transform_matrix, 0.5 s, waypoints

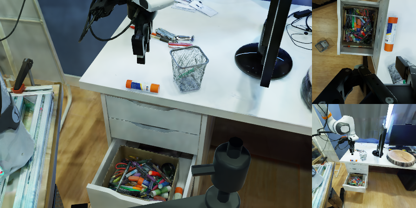R 338 235 175, 0 2 -100, 30 95 2, 51. Camera 280 -536 708, 9 73 -68, 99 -12 0
matrix: -0.953 0.303 -0.004 0.338 0.303 0.953 0.019 0.235 0.010 0.017 -1.000 0.175; gripper: 0.051

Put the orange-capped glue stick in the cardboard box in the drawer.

matrix: -0.934 0.357 -0.003 0.350 0.357 0.934 -0.003 0.295 0.002 -0.004 -1.000 0.143; gripper: 0.052
